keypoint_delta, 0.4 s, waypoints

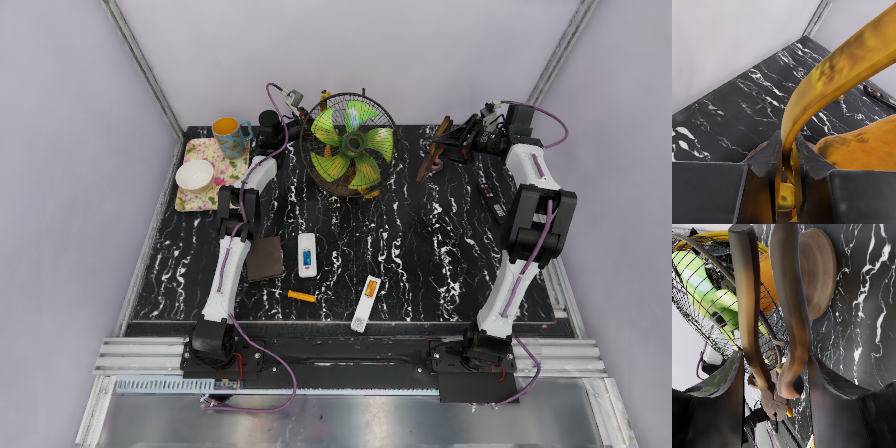R 270 754 686, -74 36 57, 43 90 -1, 49. L -35 826 832, 89 -7 45, 37 -44 -82, 9. Camera 951, -2 86 51, 100 2 0

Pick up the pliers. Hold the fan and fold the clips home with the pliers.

R499500499520539502484461503 L503500488508504473521497459
